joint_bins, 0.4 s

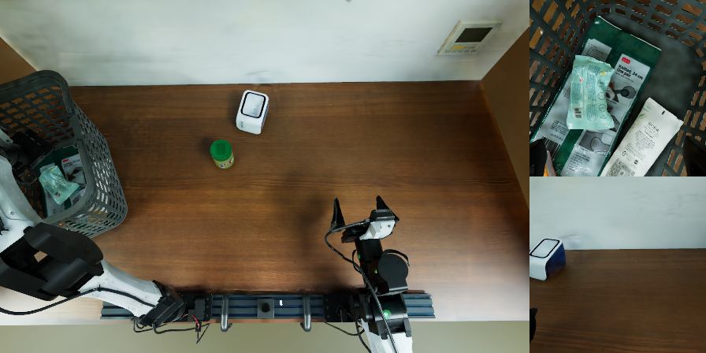R joints 4 1 1 -5 0 4, 244 -227 186, 99 9 -7, 9 -99 -6, 100. L joints 42 111 112 -61 -2 -9, 345 584 236, 34 36 -87, 79 -62 5, 87. Camera 49 -7 860, 37 1 -93, 0 -100 -2

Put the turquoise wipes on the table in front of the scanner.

128 128 128 128 128 128 254 133 150 116 151 122 149 222
